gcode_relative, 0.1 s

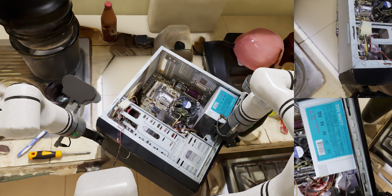R 221 -339 158, -2 1 -100, -77 -63 1, 29. L 263 32 151, 14 -34 -93, -65 -74 17, 0. Camera 15 -6 849, 47 -15 -87, -11 -99 11

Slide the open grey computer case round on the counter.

T1 G91 G1 X-3.1 Y4.5 Z0.0 A0.1 B0.2 C-2.0 S27.8
T2 G91 G1 X7.5 Y1.2 Z0.2 A0.5 B-1.2 C-1.8 S0.0
